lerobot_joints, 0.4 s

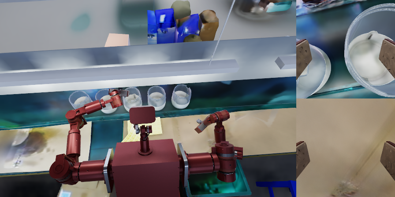R joints 159 -59 -87 -115 38 133 -25, 338 -427 104, 25 -1 -97, 59 -79 16, 74. L joints -32 81 0 -77 -52 74 -62, 636 172 219, 62 -5 -78, -18 -98 -8, 71. Camera -180 -13 1280, 57 -2 -82, -6 -100 -2
{"right_j1.pos": 158.5, "right_j2.pos": -59.1, "right_j3.pos": -86.5, "right_j4.pos": -115.4, "right_j5.pos": 38.1, "right_j6.pos": 132.6, "right_j7.pos": -25.0, "right_grip.pos": 100, "left_j1.pos": -32.2, "left_j2.pos": 81.1, "left_j3.pos": -0.2, "left_j4.pos": -77.3, "left_j5.pos": -52.4, "left_j6.pos": 73.7, "left_j7.pos": -62.0, "left_grip.pos": 96}

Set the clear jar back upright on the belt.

{"right_j1.pos": 158.5, "right_j2.pos": -59.1, "right_j3.pos": -86.5, "right_j4.pos": -115.4, "right_j5.pos": 38.1, "right_j6.pos": 132.6, "right_j7.pos": -25.0, "right_grip.pos": 100, "left_j1.pos": -33.6, "left_j2.pos": 80.5, "left_j3.pos": -1.3, "left_j4.pos": -79.6, "left_j5.pos": -53.3, "left_j6.pos": 75.9, "left_j7.pos": -62.4, "left_grip.pos": 100}
